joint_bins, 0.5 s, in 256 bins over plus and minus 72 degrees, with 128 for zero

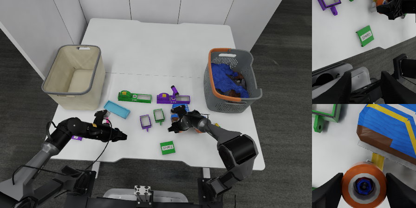R joints 28 97 -50 -6 32 6, 297 -158 72, 23 11 -97, 44 -90 0, 54. L joints -17 58 -40 -43 61 4, 162 117 235, 14 -66 -73, -17 -75 64, 36. Camera -98 -29 973, 51 1 -86, 5 -100 2

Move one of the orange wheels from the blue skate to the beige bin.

129 126 126 127 132 129 107 129 139 122 121 129 118 192
